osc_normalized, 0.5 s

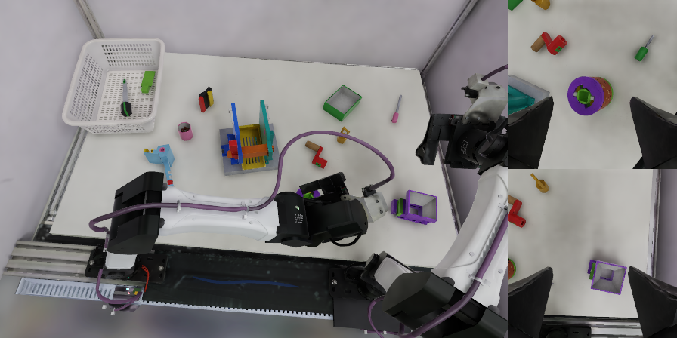R 253 -400 258, 71 1 -71, 3 -100 1, 84. L 158 -176 144, 62 -49 -61, -78 -46 -42, 84. Camera -122 -14 829, 46 2 -89, 7 -100 1

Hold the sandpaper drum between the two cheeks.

[0.002, -0.002, 0.002, 0.000, 0.000, 0.000, -0.98, 0.156, 0.064, -0.028, 0.351, 0.309, -0.307, -1.00]
